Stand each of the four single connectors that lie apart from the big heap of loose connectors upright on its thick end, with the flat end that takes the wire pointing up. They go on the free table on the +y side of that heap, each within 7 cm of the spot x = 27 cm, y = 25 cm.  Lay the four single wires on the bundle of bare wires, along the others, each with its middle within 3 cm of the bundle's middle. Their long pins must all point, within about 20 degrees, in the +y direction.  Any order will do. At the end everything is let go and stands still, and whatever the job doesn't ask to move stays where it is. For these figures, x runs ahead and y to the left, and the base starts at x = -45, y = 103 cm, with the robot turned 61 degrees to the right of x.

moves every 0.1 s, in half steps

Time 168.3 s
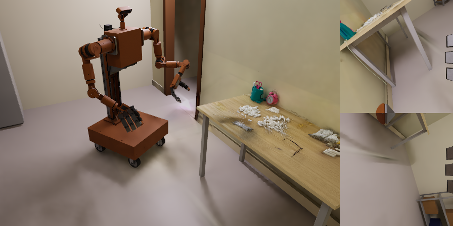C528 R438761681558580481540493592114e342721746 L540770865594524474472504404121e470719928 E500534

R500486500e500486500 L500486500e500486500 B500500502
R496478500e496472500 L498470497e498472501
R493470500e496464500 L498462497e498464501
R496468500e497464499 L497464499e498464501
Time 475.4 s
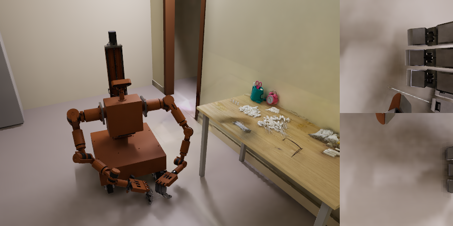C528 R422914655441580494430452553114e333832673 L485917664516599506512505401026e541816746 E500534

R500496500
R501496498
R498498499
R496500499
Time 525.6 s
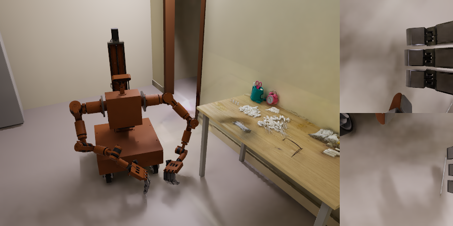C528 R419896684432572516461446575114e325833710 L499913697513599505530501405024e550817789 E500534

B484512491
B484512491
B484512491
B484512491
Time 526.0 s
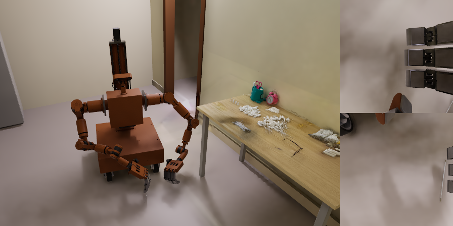C528 R420896687432572517462446575114e326833715 L500913699513599505529501404024e552817791 E500534

B484512491
B484512491
B484512491
B484512491
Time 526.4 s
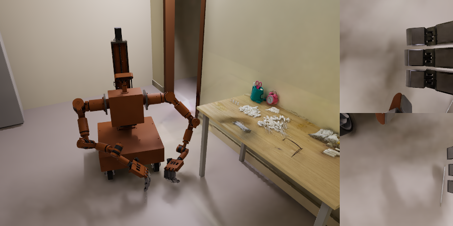C528 R420896692432572518463446576114e327833721 L501913702513599505527501404024e554817793 E500534

B484512491
B488509493
B492506495
B496503497
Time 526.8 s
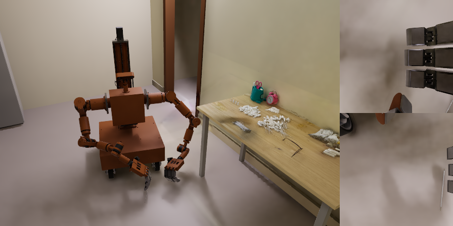C528 R421896695433572519464446576114e327833725 L501913704513599504526501404024e555817794 E500534

hold
hold
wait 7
R505504503500506500500
R510506509500512500500
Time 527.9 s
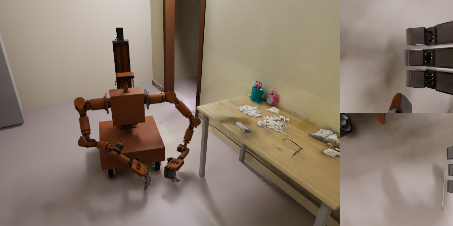C528 R421897695433571521467446578114e328834728 L501913704513599504526501403024e555817794 E500534

R522516518500528500500
R533522527500540500500
R537524532498544501500
R541526535498546501500e571516637
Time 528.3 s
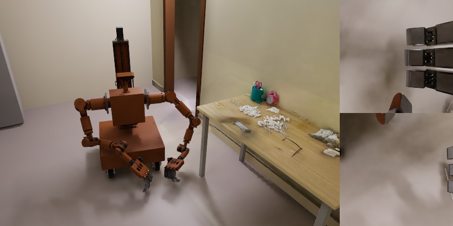C528 R429901701445572542495447584114e334838743 L501913704513599504526501403024e555817794 E500534

R531524524498536501500e581500638
R524522529504526499500
R512512517502516500500
R503518505498508501500e504460507 Le467488490
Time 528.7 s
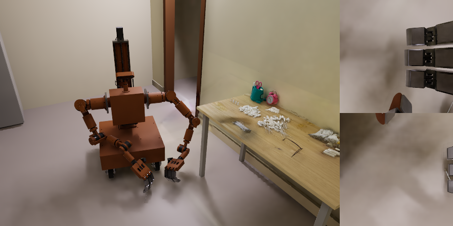C528 R433904705451571550504445583114e342836758 L502913704513599504526501403024e554816794 E500534

R503524503498506501500e504468501 L496496499e477488492
R501522502 L496500501
R502516500 L502508500
R500512500 L502510500
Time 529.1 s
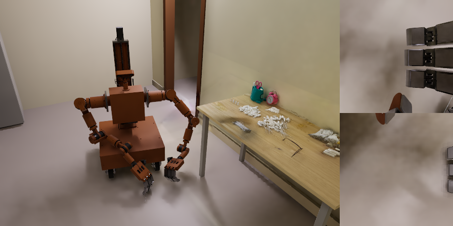C528 R432909705451571550506445583114e343833758 L502912704513599504526500403024e552815793 E500534

R500510500 L500508500
R500508500 L500504500
R500508502
R492504498498494501500
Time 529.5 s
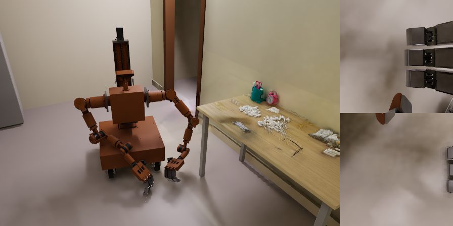C528 R433910705450572548504446584114e342833757 L502912704513599504526500403024e552815793 E500534

R485500494498488501500
R480500491500482500500
R474500487502478500500e483502469
R471500485502478500500e483500467
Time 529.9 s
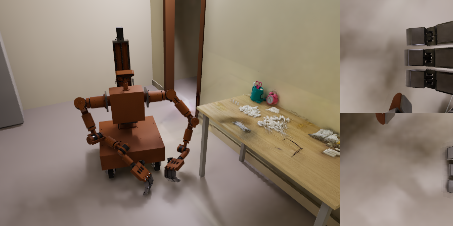C528 R428910703444572541493446584114e339833752 L502912704513599504526500404024e552815793 E500534

R474498487502480500500
R475500486502478500500
R475500484500478500500
R475500486502478500500
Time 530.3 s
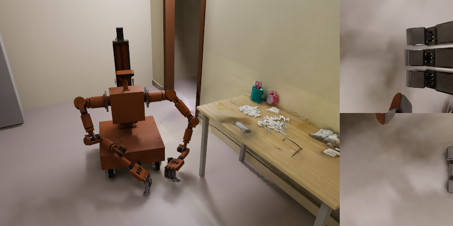C528 R423910700438572531480446582114e335833743 L502912704513599504526500404024e552815793 E500534

R475500484502478500500e476492449
R475500484502478500500e478488449
R474500481500478500500
R480498483500478500500
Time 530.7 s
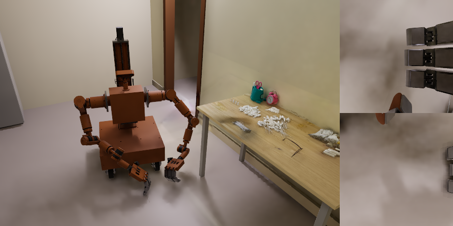C528 R419911696433572521466446577114e332831734 L502913704513599504526500404024e552815793 E500534

R480500481500478500500
R482500481502478500500
R482498481502478500500
R482498481502478500500
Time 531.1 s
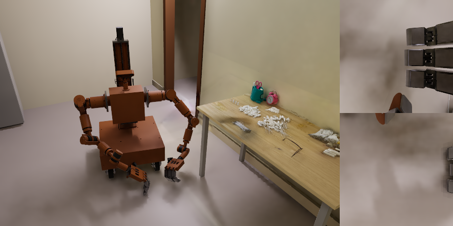C528 R415911691431572509454446571114e334825726 L502913704513599504526500404024e552815793 E500534

R484498482502478500500
R486498480500478500500
R486498480500478500500
R486498480502478500500
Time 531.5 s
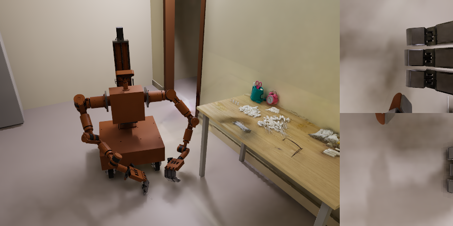C528 R411911687430572497442447562114e340818720 L502913704513599504526500404024e552815793 E500534

R488498481502478500500
R491496485502484500500
R495502486500488500500 L502504500
R500484492500494500500
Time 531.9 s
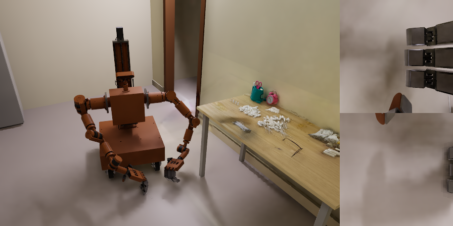C528 R410910684431571489436446555114e347812715 L501914705513599504526501403024e554817794 E500534

R499478498e443544490
R499476504498508500500e426550498 L498492500
R501478513500516500500 L500492500
R509478531500534500500 L500494500
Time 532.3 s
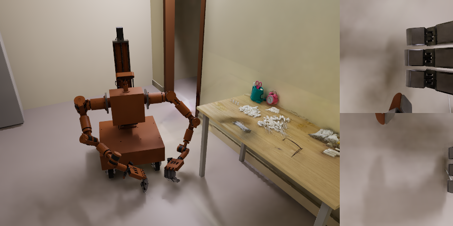C528 R411904687430571497442445560114e334823717 L501914705513599505526501403024e555817794 E500534

R515478547498552501500
R515480547496558501500
R518478552496558499500
R514482543496548499500
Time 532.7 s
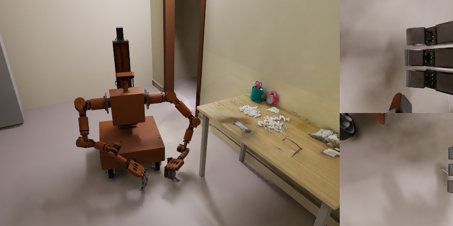C528 R415898698435571526472445579114e322837731 L501913705513599504526501403024e555817794 E500534

R512486536496538501500
R509488523498524501500e526520577
R504496516500514502500e533514568
R502498507500508500500
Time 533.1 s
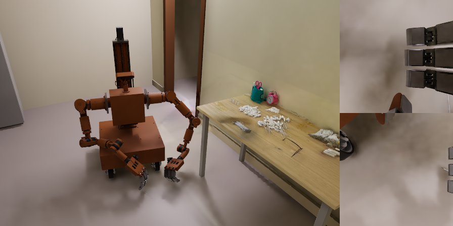C528 R416896702440571536486446583114e325841744 L501913705513599504526501403024e555817794 E500534

hold
hold
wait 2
R507510506500506500500
R516518510500514500500
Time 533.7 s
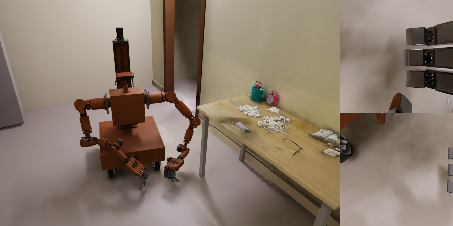C528 R417897702441571539489446583114e327841748 L501913705513599504526501403024e555817794 E500534

R526530519500526500500e546502579
R533538525500534500500e562496606
R525540525500522500500
R513540514500510500500
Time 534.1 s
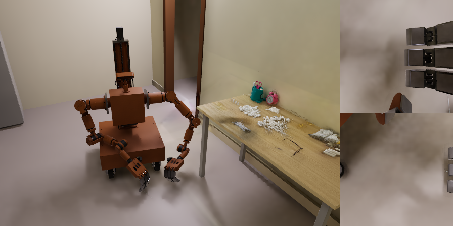C528 R423905708449571549504445584114e335841762 L501913705513599504526501403024e555817794 E500534

R505532505e507498512
R500524500
R502516500
R502512500
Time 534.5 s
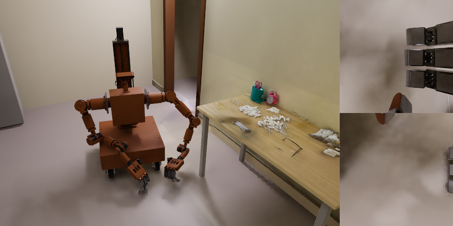C528 R423909707450571549505446584114e336841763 L501913705513599504526501403024e555817794 E500534

R500510500e517494516
R500510500e520492519
R496506499500494500500
R487502493500488500500
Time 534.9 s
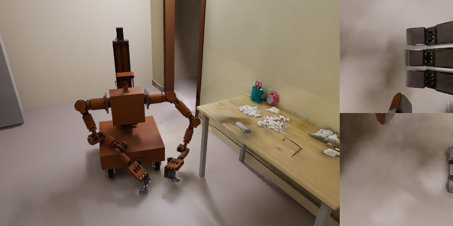C528 R423910706448572546502447585114e337840764 L501913705513599504526501403024e555817794 E500534

R480502491502482500500
R476502488500478500500
R474502487500478500500
R479500485500478500500
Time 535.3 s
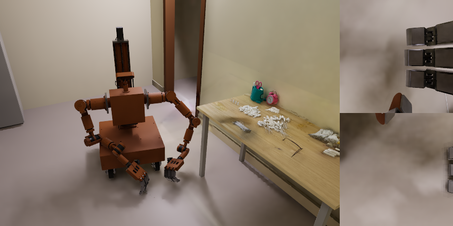C528 R418910704441572536487447584114e331841754 L501913705513599504526501403024e555817794 E500534

R477502484502478500500
R479502485502478500500
R479502485502478500500e473496444
R480500483500478500500e475494444
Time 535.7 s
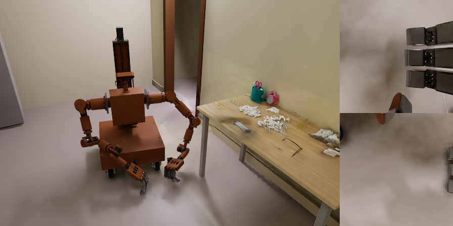C528 R414910701436572528475446580114e327840745 L501913705513599504526501403024e555817794 E500534

R478502480500476500500
R484500482502478499500
R482502483502478500500
R484500482500478500500
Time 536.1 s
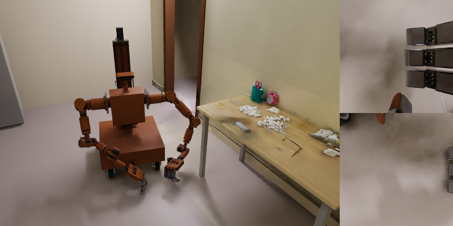C528 R410910697432572516461446575114e326838736 L501913705513599504526501403024e555817794 E500534

R486500480500478500500
R486500480502478500500
R486500480502478500500
R488500481500476500500
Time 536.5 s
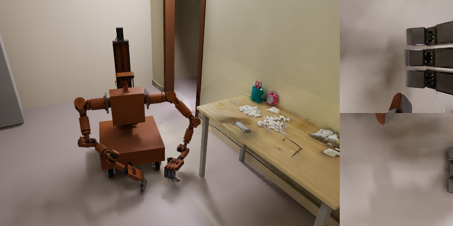C528 R408910693431572505449446567114e329833728 L501913705513599504526501403024e555817794 E500534

R490500481500476500500
R492500482502478500500
R493500480502478500500
R493500480502478500500
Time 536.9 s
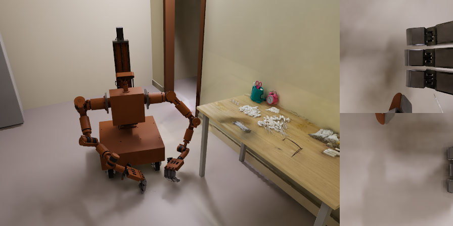C528 R406911688431572492438446557114e334826720 L501913705513599504526501403024e555817794 E500534

R494498484500482500500
R497496487500488500500
R499488494500494500500
R500478500
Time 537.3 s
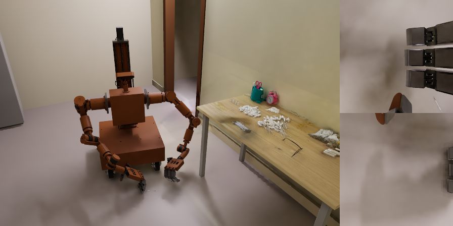C528 R405909685431571486434446553114e338821717 L501913705513599504526501403024e555817794 E500534

R501474504500504500500
R500472508500510500500
R500468525500524500500
R503466538500536500500
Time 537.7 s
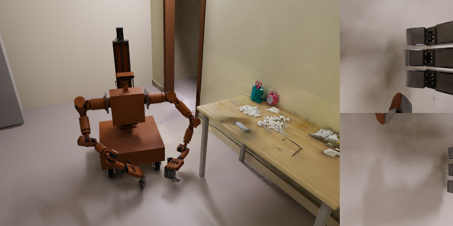C528 R406901690430571497442445560114e330828721 L501913705513599504526501403024e555817794 E500534

R502470535498536500500
R501476529498530501500
R502484519498520501500e471522526
R501492513498512500500e480514514
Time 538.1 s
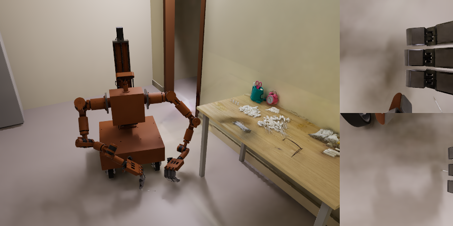C528 R406896695431571510454446571114e322835729 L501913705513599504526501403024e555817794 E500534

R499498506
hold
hold
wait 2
R505506505500508500500
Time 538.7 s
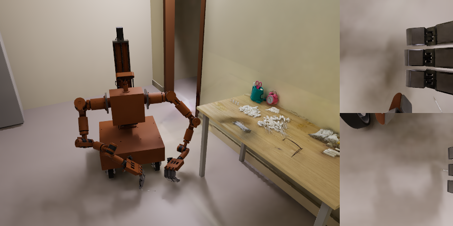C528 R406896696431571512456446572114e321837731 L501913705513599504526501403024e555817794 E500534

R507510512500514500500
R515520524500526500500
R522530534500538500500
R520532534498536500500
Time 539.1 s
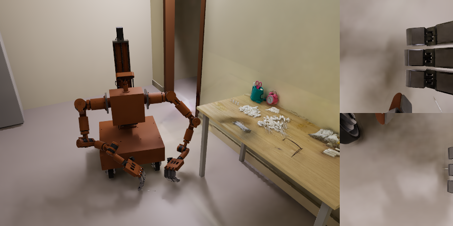C528 R409901701435571527473446580114e320841740 L501913705513599504526501403024e555817794 E500534

R518530529498530501500
R512532517500516500500
R504536507500506500500
R501528502e510502517
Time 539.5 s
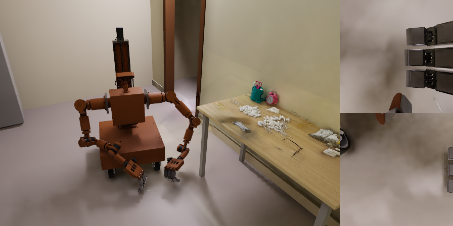C528 R412907704438571533482446582114e322843748 L501913705513599504526501403024e555817794 E500534

R500518500e511502513
R501512502
R501512502
R500510500
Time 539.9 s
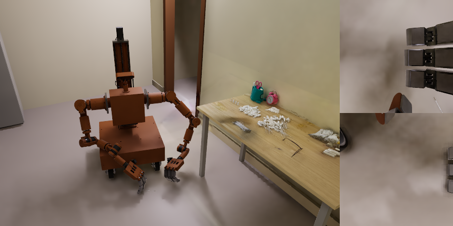C528 R411909704439571534482446582114e323843749 L501913705513599504526501403024e555817794 E500534

R500508500
R495506495500494500500
R490504491500486500500
R486500488500482500500
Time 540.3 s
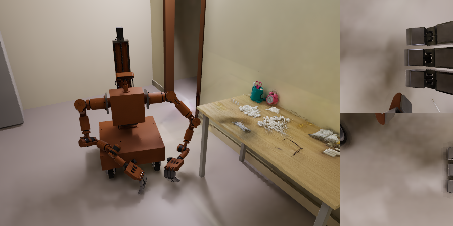C528 R411910703437572529476446581114e322842746 L501913705513599504526501403024e555817794 E500534

R481500485500480500500
R483500484502478500500
R484502482502478500500
R485500484502478500500
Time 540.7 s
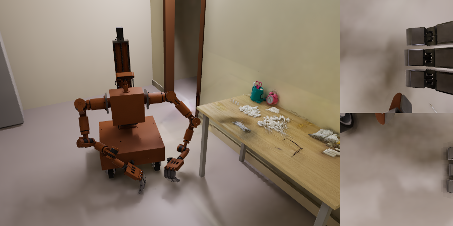C528 R408910700433572518463446576114e321840738 L501913705513599504526501403024e555817794 E500534

R484500482500478500500
R486500480500478500500
R488500483502478500500
R488500481502478500500
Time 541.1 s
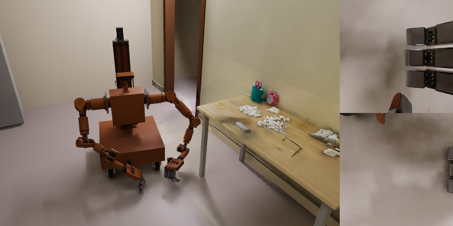C528 R405910696431572507451446569114e323836730 L501913705513599504526501403024e555817794 E500534

R488500481500478500500
R490500481500478500500
R490500481502478500500
R492500482502478500500
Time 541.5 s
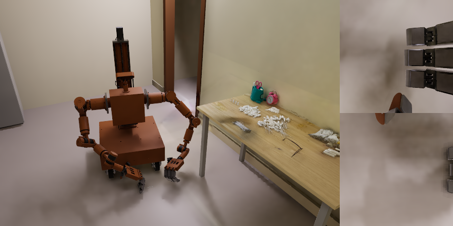C528 R402911691430572495440446560114e327831723 L501913705513599504526501403024e555817794 E500534

R494500482502478500500
R496500484502484500500
R497498489500488500500
R498490493500494500500
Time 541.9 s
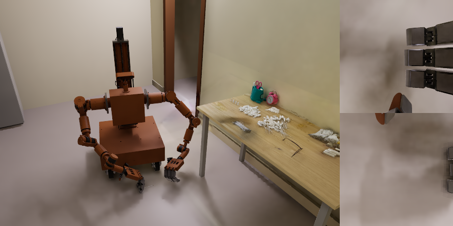C528 R401910688431571488434446553114e331825718 L501913705513599504526501403024e555817794 E500534

R498482500
R496478499500500498500
R494474499501500494500
R484480496505504487500
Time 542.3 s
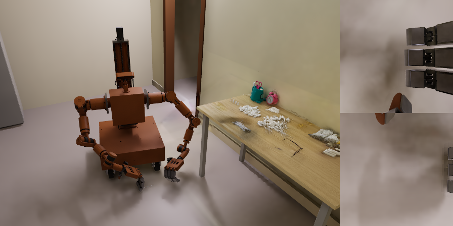C528 R400905687434574488433448552114e328826717 L501913705513599504526501403024e555817794 E500534

R476488496509506482500
R481494495508504485500
R488496497506502491500
R496498499
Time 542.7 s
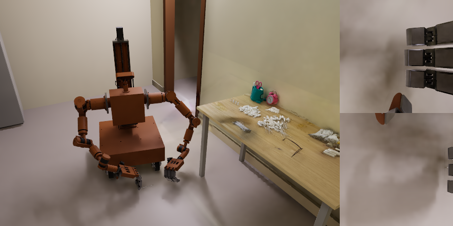C528 R397903687440580493430451552114e322828717 L501913705513599504526501403024e555817794 E500534

hold
hold
hold
L488502499500502500509
L476502496500506500509
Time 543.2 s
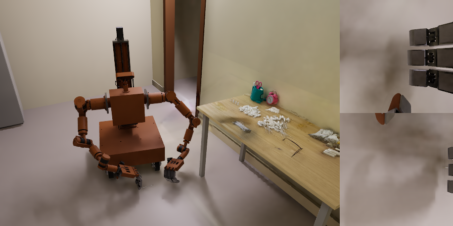C528 R397903687440580493429452552114e322828717 L500913704513599504525501403031e555817793 E500534

L452502492500514498500
L433502490502520499500
L422504489502524499500
L423504487501524496500
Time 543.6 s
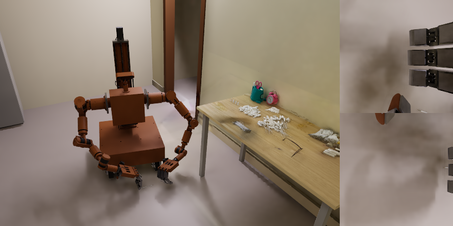C528 R397903687440580493429452551114e322828717 L486914703515599504511502401032e550818787 E500534

L423502487501524496500
L421502487500524498500
L421504487500524498500
L420504489500524498500
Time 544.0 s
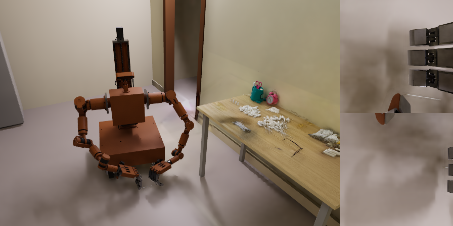C528 R397903687440580493429452551114e322828717 L470915700517599503494504400032e543819777 E500534

L429502487500522498500
L437502489500518498500
L457500491500512498500
L472500495500508500500e479496476
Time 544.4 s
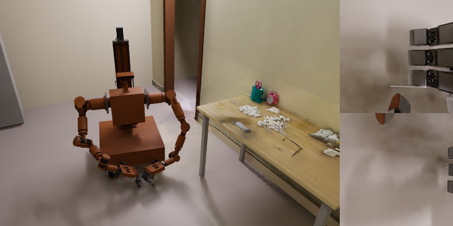C528 R397903687440580493429452552114e322828717 L457915699518598501482505402032e535819770 E500534

L488500497
L496500499
hold
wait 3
R501506504500502500500
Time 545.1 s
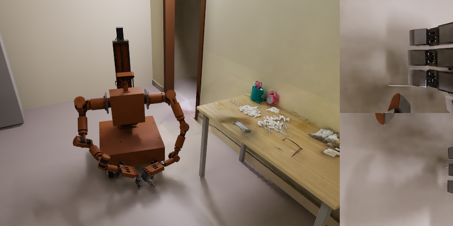C528 R397903687440580494429452552114e322828718 L457915699518598501481505402032e533819768 E500534

R502512509500506500500
R501520515500508500500
R502522517500508500500
R502522517500508500500
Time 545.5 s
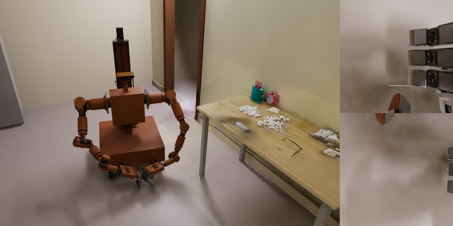C528 R398907690440580497432452555114e320831721 L457915699518598501481505402032e533819768 E500534

R502522515500508500500
R501518513500506500500
R501514511500506500500
R501508506
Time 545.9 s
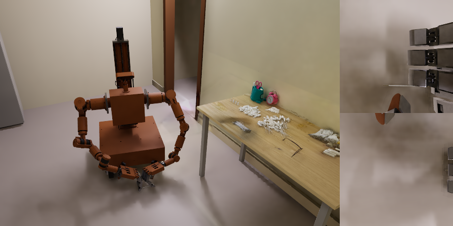C528 R398910692440580499434452558114e319834725 L457915699518598501481505402032e533819768 E500534

R500504502
hold
hold
R499504498
R495508497
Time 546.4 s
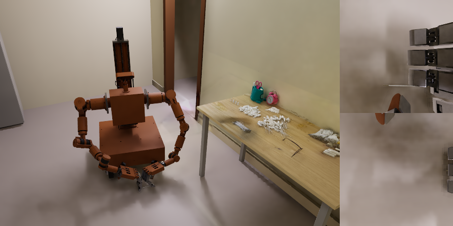C528 R398911693440580500435451558114e319834725 L457915699518598501481505402032e533819768 E500534

R493510496
R495512497
R497508497
R498504500
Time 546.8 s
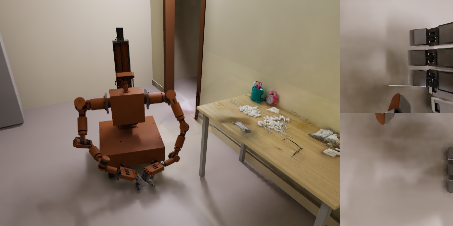C528 R396913692440580500435451558114e319834725 L457915699518598501481505402032e533819768 E500534

R498504500
R500504500
R500504498
R499506498
